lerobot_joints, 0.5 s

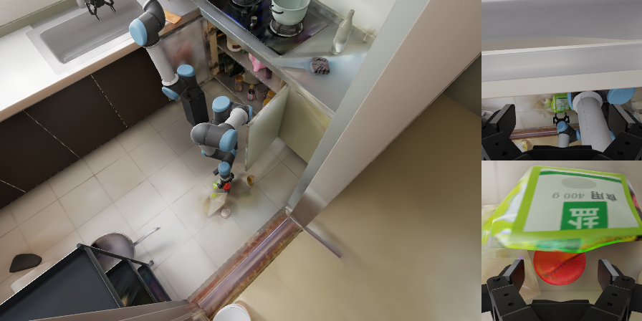R joints -149 -34 138 -193 -90 -239, -236 -486 -281, 1 1 -100, 100 0 1, 69. L joints -255 -76 39 -26 -86 17, -247 527 496, 5 -46 -89, 100 -4 8, 85. Camera -623 -1073 1486, 30 33 -89, 75 -66 0
{"right_j1.pos": -148.8, "right_j2.pos": -34.1, "right_j3.pos": 137.9, "right_j4.pos": -193.4, "right_j5.pos": -90.5, "right_j6.pos": -238.8, "right_grip.pos": 81, "left_j1.pos": -254.9, "left_j2.pos": -76.2, "left_j3.pos": 39.2, "left_j4.pos": -25.8, "left_j5.pos": -86.0, "left_j6.pos": 17.3, "left_grip.pos": 100}

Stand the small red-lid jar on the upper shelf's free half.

{"right_j1.pos": -143.3, "right_j2.pos": -32.9, "right_j3.pos": 131.7, "right_j4.pos": -182.7, "right_j5.pos": -98.1, "right_j6.pos": -232.9, "right_grip.pos": 81, "left_j1.pos": -254.9, "left_j2.pos": -76.2, "left_j3.pos": 39.2, "left_j4.pos": -25.8, "left_j5.pos": -86.0, "left_j6.pos": 17.3, "left_grip.pos": 100}
